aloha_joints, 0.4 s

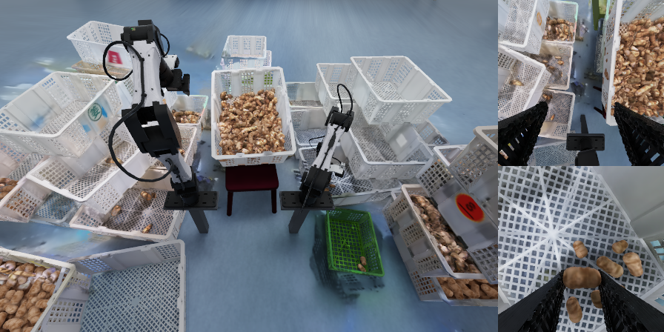R joints -28 160 78 -9 27 88, 277 -464 61, -24 -39 -89, -90 44 4, 45. L joints 13 78 100 -85 7 10, 276 275 619, 47 -2 -88, 1 -100 2, 94. Camera -404 7 1039, 62 -1 -78, 0 -100 1
[0.224, 1.356, 1.745, -1.483, 0.124, 0.173, 1.00, -0.480, 2.794, 1.356, -0.157, 0.468, 1.536, 0.48]

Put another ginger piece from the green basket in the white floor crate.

[0.224, 1.356, 1.745, -1.483, 0.124, 0.173, 1.00, -0.495, 2.844, 1.402, -0.135, 0.509, 1.558, 0.43]
